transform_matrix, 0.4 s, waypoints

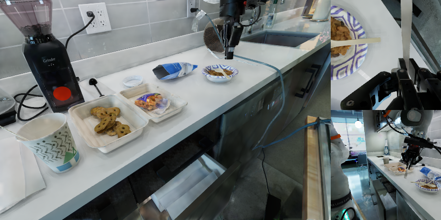R 399 -114 135, -13 20 -97, -57 78 24, 7. Camera 242 450 303, 52 -65 -56, -81 -58 -8
matrix: -0.809 -0.572 -0.132 0.399 -0.587 0.784 0.200 -0.114 -0.011 0.240 -0.971 0.135; gripper: 0.007

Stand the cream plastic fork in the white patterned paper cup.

matrix: -0.643 -0.763 -0.071 0.450 -0.711 0.560 0.425 0.048 -0.284 0.323 -0.903 0.192; gripper: 0.000
